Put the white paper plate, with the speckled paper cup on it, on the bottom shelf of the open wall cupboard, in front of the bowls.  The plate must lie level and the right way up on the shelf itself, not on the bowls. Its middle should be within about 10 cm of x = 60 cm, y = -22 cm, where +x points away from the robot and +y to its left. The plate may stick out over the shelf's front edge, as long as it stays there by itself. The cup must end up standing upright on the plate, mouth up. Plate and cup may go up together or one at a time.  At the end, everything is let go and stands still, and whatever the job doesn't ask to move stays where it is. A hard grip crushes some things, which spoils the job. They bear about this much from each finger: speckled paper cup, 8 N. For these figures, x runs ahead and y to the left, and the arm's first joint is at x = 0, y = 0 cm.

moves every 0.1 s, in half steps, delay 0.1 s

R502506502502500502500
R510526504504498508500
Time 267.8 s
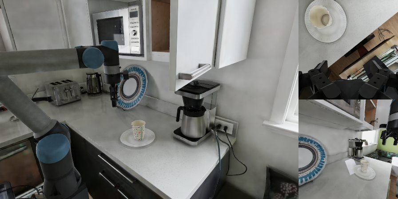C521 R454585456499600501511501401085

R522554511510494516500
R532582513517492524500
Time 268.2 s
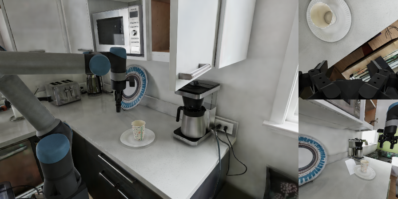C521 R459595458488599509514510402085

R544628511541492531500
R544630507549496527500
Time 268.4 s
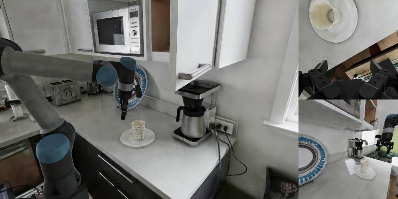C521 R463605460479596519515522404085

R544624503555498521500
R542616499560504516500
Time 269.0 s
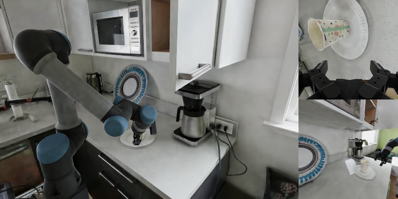C521 R476635459470569566508570429085

R530546487544522489500
R526534487536522487500
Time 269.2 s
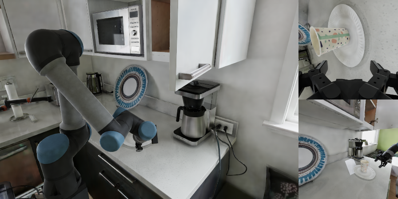C521 R479640458478559578506580441085

R518524488526518489500
R510514492516512494500
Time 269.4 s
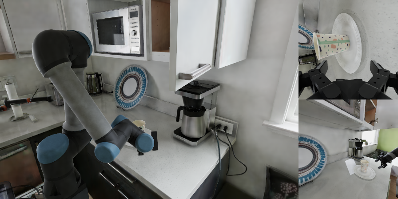C521 R482643457485551585506586449085

R502506498506504498500
R496502500
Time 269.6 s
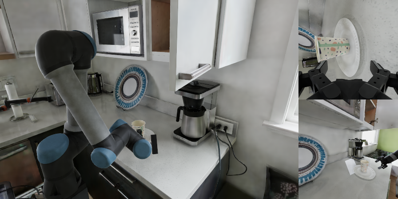C521 R483644456489547587506588453085

R494502502
R494502502
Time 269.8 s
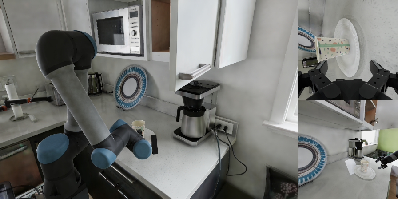C521 R483644456489547587506588453085

R496502502
hold
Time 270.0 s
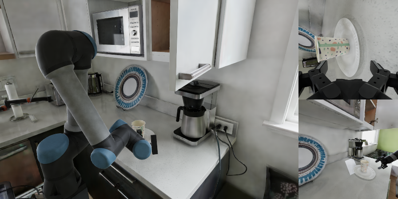C521 R483644456489547587506588453085

hold
hold
R498504502500500500460
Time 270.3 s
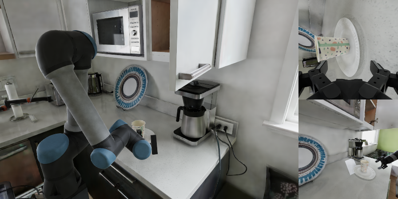C521 R483644456489547588506588453085

R498506504500500500460
R498510506500500500460
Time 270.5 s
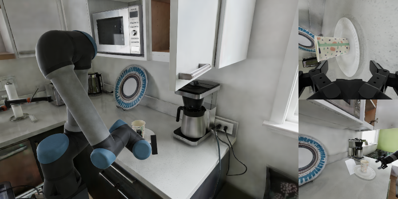C521 R483644456489547588506588453075

R500512508500500500463
R500516510500500500479
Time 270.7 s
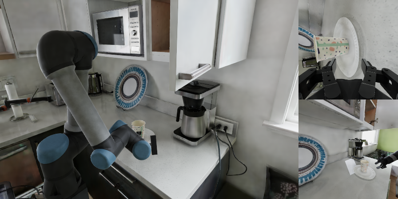C521 R483645457489547587506588453051

R500518510500500500488
R498518510
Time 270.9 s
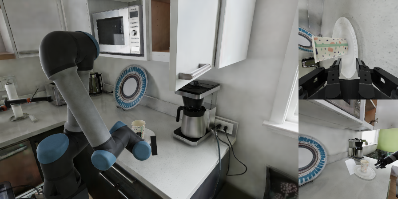C521 R483647458489547587506588453030

R498518510
R498518512
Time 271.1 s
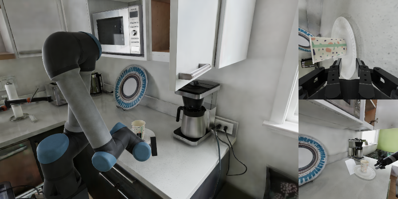C521 R482648458489547587506588453029

R500518514
R498516514
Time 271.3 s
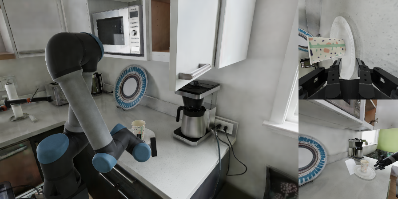C521 R482649459489547587506588453029

R498514512
R498514512
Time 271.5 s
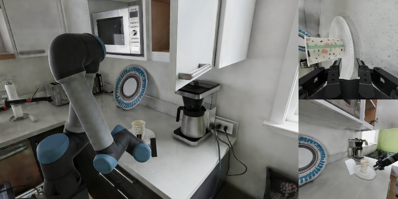C521 R482651461489547587506588453029

R500512514
R498508516
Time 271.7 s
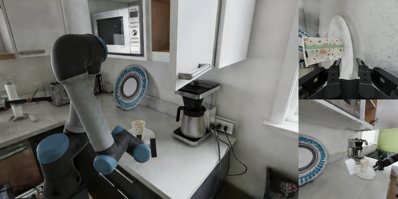C521 R482652462489547587506588453029

R498506518
R497504520
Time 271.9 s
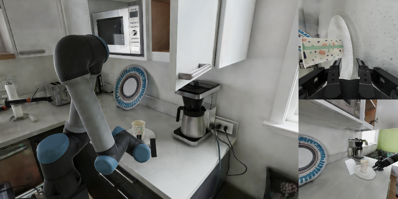C521 R482653463489547587506588453029

R497502522
R498500518
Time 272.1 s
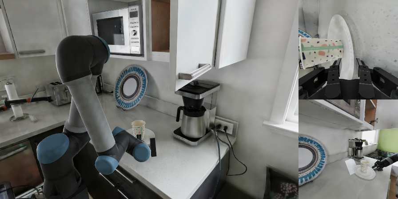C521 R482654465489547587506588453029

R498500516
R498500512
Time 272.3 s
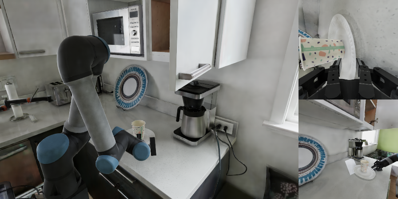C521 R481654466489547587506588453029

R498500510
R500498504502500500489
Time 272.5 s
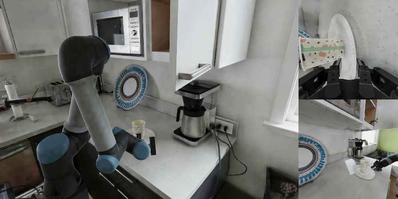C521 R481654467489547587506588453029

R500498502504500502489
R500496502508500502478
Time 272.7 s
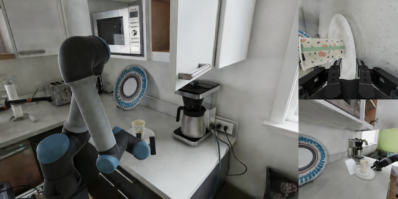C521 R481653468489547588506588454023

R502496502508500500487
R502496502506500500489
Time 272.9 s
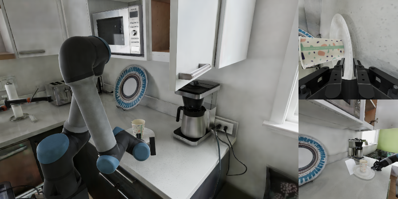C521 R481653468489545589505590456012

R504498500
R502498500502500500494
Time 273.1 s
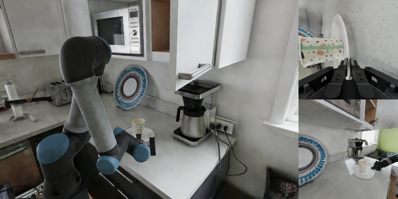C521 R481653468489543589505590457006

R504498500502500498494
R502496500504500500494
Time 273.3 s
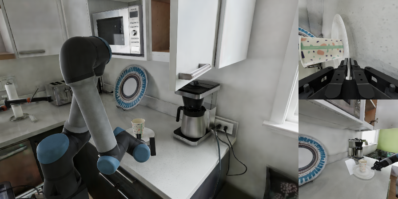C521 R481653468489543590505590458004

R502494498506500500500
R502492498508500502500
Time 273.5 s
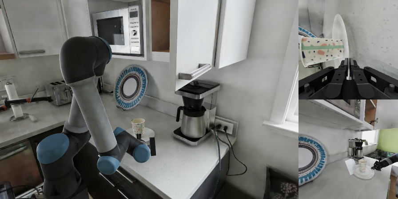C521 R481652468489542590505591459003

R502490498510500500500
R502488498512500500497
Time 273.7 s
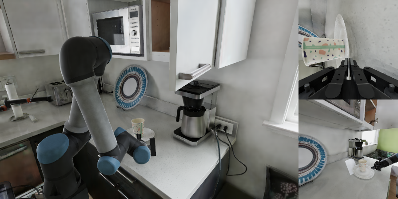C521 R481652468488539591505592461003

R502486498512500500497
R502484500510500500497
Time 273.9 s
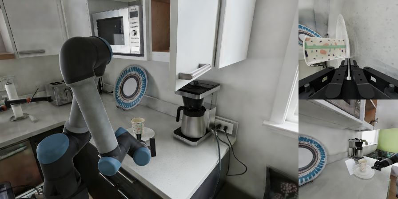C521 R481651468488536593504593465003

R502482500508500500497
R502476500508500500497
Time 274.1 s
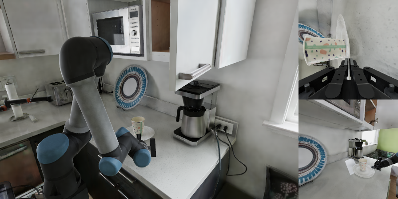C521 R481649468488533594504594467002

R504472498510502500497
R504468500510502500497
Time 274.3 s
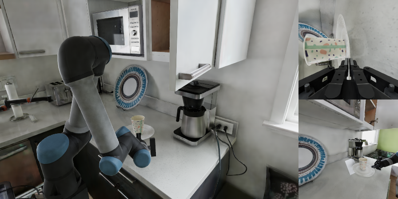C521 R481647468488530595503595470002

R504468498508500500497
R502478500
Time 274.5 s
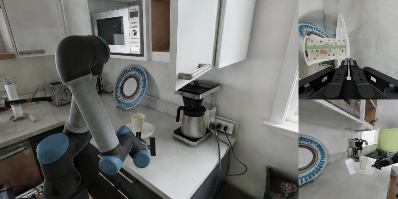C521 R481645468488527596503596473002

R502488498
hold
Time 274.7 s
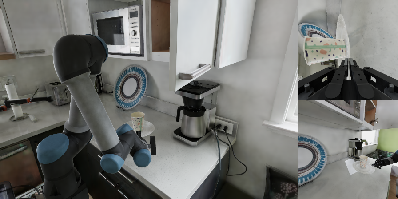C521 R481643468488526596502597474002

hold
hold
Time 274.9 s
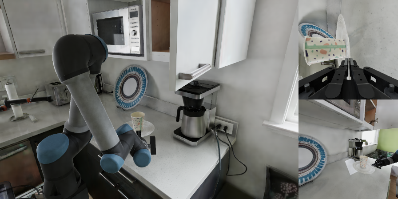C521 R481643468488526596502597474002

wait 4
R506498498
R516488490500504500497
R533474477500508500497
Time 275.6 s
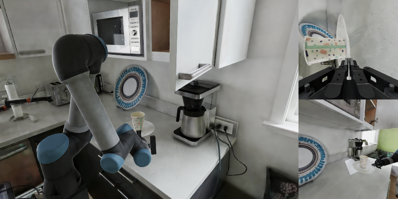C521 R482642468488526596503597474002

R551456463500512500497
R565440452500514500497
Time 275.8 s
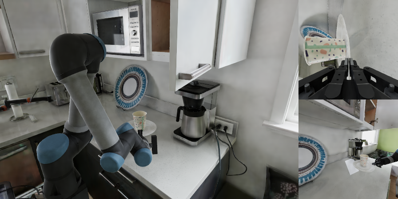C521 R485639465491526596502597474002

R574424440500516500497
R578408428500518500497
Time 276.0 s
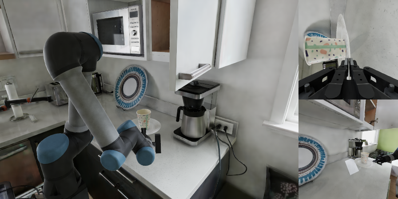C521 R491634461495526596501597474002

R578390418500520500497
R574372410500524500497
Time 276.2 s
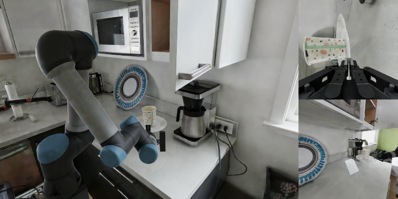C521 R498625454501526597499597474002

R567356404500526500497
R555342401500528500497
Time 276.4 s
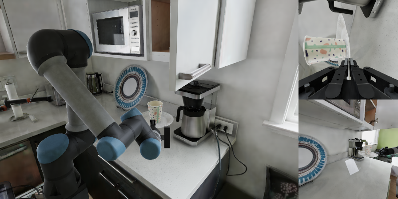C521 R505613446508526596497597474002

R539332403500526500497
R520324409500528500497
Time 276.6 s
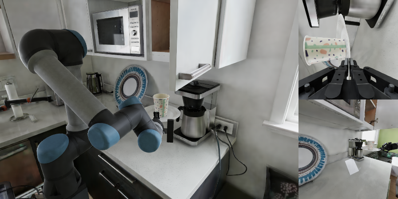C521 R509602439514526596496597474002

R502318418500528500497
R484316432500530500497
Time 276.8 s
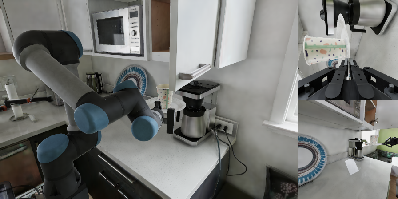C521 R511582428524526593493597475002

R469318447500528500497
R457324465500528500497
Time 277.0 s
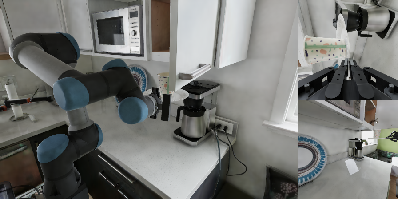C521 R509565422533526591490597476002

R448334483500528500497
R440348500500526500497
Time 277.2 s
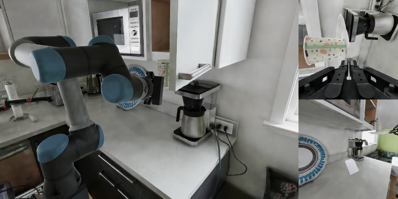C521 R506553420539526589489597477002

R440364516500524500497
R441380528500522500497
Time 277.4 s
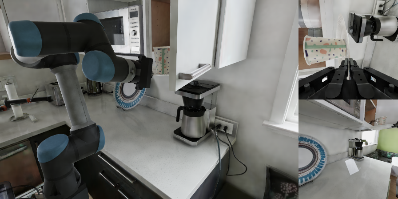C521 R500536420548526584486597478002

R445398539500522500497
R451416543500520500497
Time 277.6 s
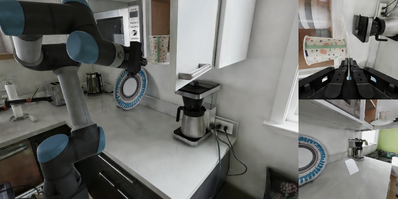C521 R494525423554526580485597479002

R459434543500516500497
R469450539500512500497
